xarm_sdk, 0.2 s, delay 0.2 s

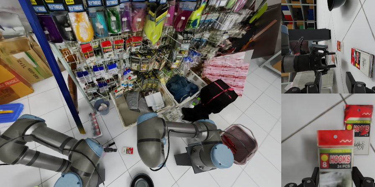R 174 -31 54, -4 0 -100, -99 15 4, 59. L 169 230 113, -17 -97 -17, 3 17 -98, 44. Camera 49 112 1250, 53 -16 -84, -16 -98 8
right.set_servo_cartesian([173.9, -31.3, 53.8, 177.8, -0.6, -98.8])
right.set_gripper_position(569)
left.set_servo_cartesian([168.9, 229.8, 113.4, -100.1, -0.3, 170.2])
left.set_gripper_position(429)

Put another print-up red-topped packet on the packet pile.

right.set_servo_cartesian([163.2, 125.2, 43.7, 179.0, 0.6, -100.0])
right.set_gripper_position(472)
left.set_servo_cartesian([168.9, 230.1, 113.4, -100.1, -0.3, 170.2])
